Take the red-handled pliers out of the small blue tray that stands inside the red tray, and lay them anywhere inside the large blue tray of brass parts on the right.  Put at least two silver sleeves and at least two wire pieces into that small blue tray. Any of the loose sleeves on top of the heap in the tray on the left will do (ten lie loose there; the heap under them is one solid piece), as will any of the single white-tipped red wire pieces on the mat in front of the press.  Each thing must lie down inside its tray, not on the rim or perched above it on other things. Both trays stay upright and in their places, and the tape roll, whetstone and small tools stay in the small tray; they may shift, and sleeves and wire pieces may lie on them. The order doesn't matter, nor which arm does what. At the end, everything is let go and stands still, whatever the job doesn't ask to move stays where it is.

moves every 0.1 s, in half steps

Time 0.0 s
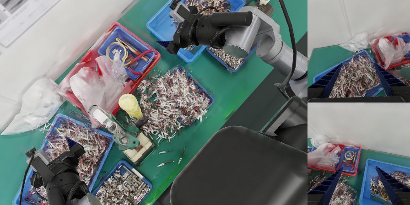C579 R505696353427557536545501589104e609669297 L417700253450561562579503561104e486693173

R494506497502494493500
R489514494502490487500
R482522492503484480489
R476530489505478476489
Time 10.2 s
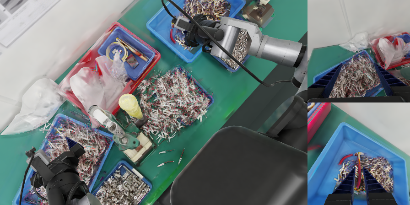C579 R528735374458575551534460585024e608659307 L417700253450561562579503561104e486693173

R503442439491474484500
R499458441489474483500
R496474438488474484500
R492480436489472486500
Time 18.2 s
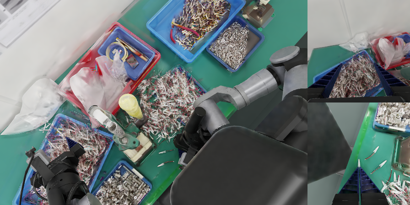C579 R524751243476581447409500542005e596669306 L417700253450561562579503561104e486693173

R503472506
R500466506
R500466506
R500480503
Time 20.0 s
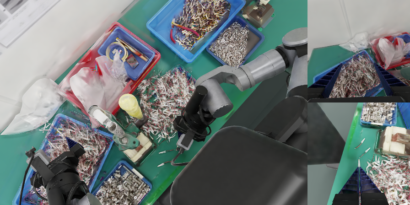C579 R522740260474583451413501549005e598658314 L417700253450561562579503561104e486693173

R488480572506512497496
R486480570504512499496
R488480572504510499496
R488480572506510500496
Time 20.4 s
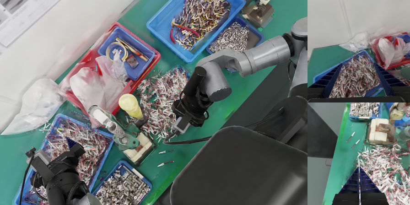C579 R520736274471585456417501556005e598651318 L417700253450561562579503561104e486693173

R485482572506514497496
R482482572504516496496
R479484572506520495496
R478486570507524493496
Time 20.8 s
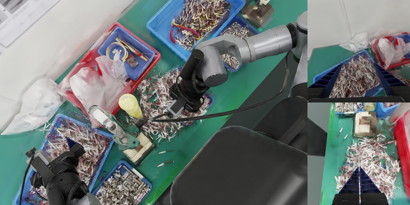C579 R516732288469587462426502567005e597646320 L417700253450561562579503561104e486693173

R474486566504530493496
R470486567504534493496
R468488563505536490496
R466490557503536492496
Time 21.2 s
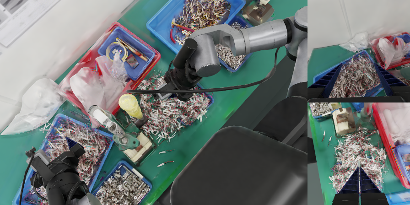C579 R510729301467590473445505584005e593646322 L417700253450561562579503561104e486693173

R463492551503536494496
R466496548506538495496
R466496543504536496496
R466496540502536496496
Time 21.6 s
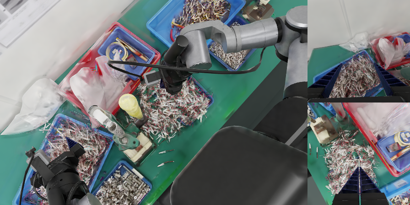C579 R503728310465592485471505596005e588648322 L417700253450561562579503561104e486693173

R465496541503538497496e473524498
R463496540501538499496e473526495
R466496537500538500496
R468496541503538500496
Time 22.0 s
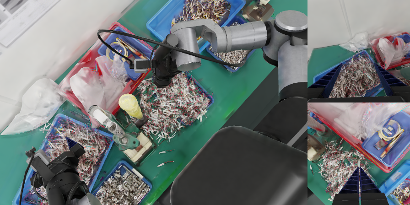C579 R495727318463593496500504600005e582652322 L417700253450561562579503561104e486693173

R466498540501538501496
R465498538501538504496
R466496540501538504496
R468496539501538504496
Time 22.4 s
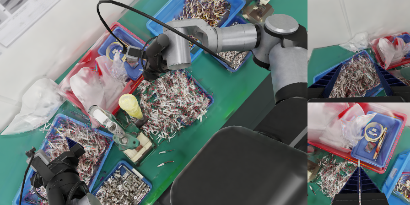C579 R488727326461592508529504596005e576655321 L417700253450561562579503561104e486693173

R466498540503538506496
R466500537501538507496
R465506538500538508496
R463514540500536508496
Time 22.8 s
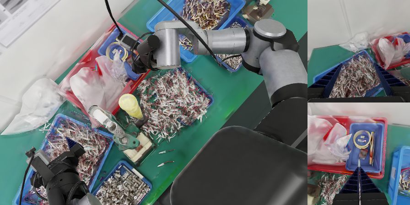C579 R481727334460590520554506584005e570659319 L417700253450561562579503561104e486693173

R465532530500528508496
R468546522500520506496
R486536511500510503496
R491532505
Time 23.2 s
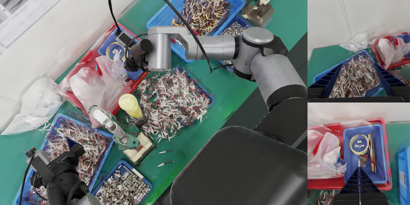C579 R475734338459588525564508577005e565663316 L417700253450561562579503561104e486693173

R491536503
R496538498
R496530501
R499520501
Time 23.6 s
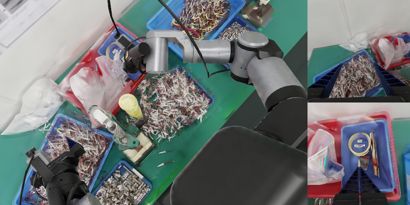C579 R473740338459588525564508576005e563666314 L417700253450561562579503561104e486693173

R499516501
R500516503
R500518500
R501516501
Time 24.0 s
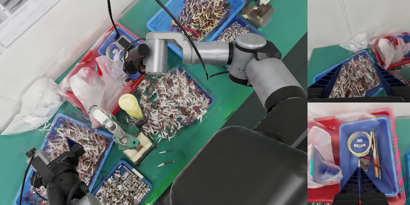C579 R473743338459588525564508576005e563666313 L417700253450561562579503561104e486693173

R500516500
R501516501
R500514500
R501508501500500497518
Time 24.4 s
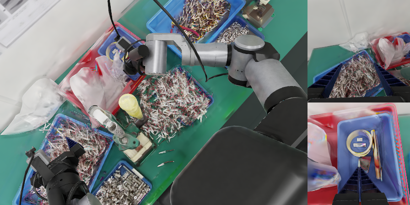C579 R473745339459588525564508576007e562667313 L417700253450561562579503561104e486693173

R501504501501500499518
R501502501500500500513e500508494
hold
hold
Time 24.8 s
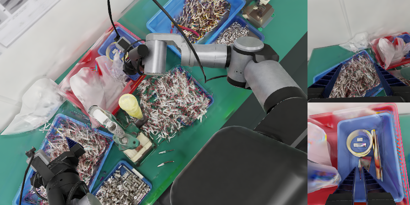C579 R473745338459588525564508576022e562668312 L417700253450561562579503561104e486693173

hold
hold
hold
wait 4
R504476496
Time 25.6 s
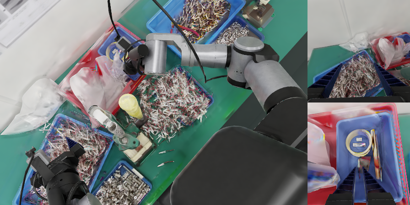C579 R473745339460588525564508576022e562667313 L417700253450561562579503561104e486693173

R511452495
R532434502496496496500
R554430505490494493500
R557442499493490493500
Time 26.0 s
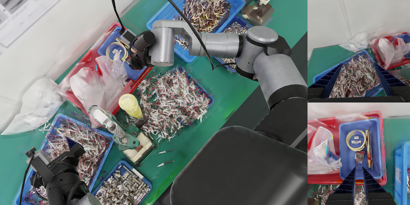C579 R482733339463591520562509578022e569662317 L417700253450561562579503561104e486693173

R554460482496484496500
R551480463497480497500
R548490455500478500500
R544498445501476501500
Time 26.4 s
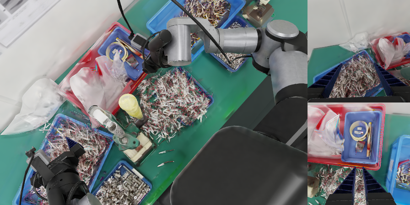C579 R492729331462591513550509586022e580658319 L417700253450561562579503561104e486693173

R540500443504474502500
R537502440504474502500
R539506439503476503500
R540506440503476503500e550500483
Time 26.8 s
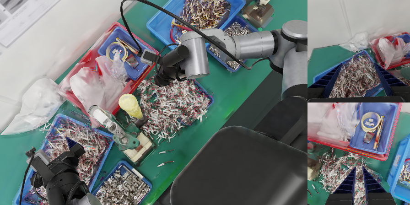C579 R500729320458590509534506594022e591657317 L417700253450561562579503561104e486693173

R542506439503474503500e549500482
R537504440504476504500
R537506440504476504500
R536508436503474503500
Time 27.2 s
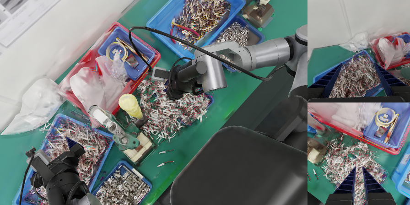C579 R508730308454589504516504599022e600656314 L417700253450561562579503561104e486693173

R535508435503476503500
R530508433503476503500
R529510432501474504500
R526512432501472504500
